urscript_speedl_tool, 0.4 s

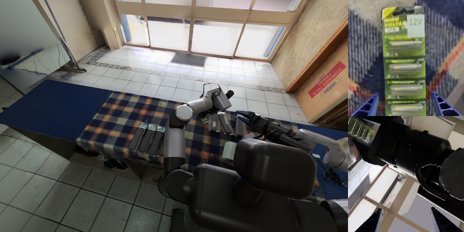R 352 573 454, -59 34 73, -49 -87 0, 55. L 218 778 595, -13 94 32, 93 0 37, 61. Camera 800, 0 79 61, 100 0 0

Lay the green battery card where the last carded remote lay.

speedl(in_tool([0.000, 0.000, 0.000, 0.00, 0.00, 0.00]), a=5) # right
rq_move(117) # right
speedl(in_tool([0.000, 0.000, 0.006, 0.00, 0.00, -0.01]), a=5) # left
rq_move(210) # left
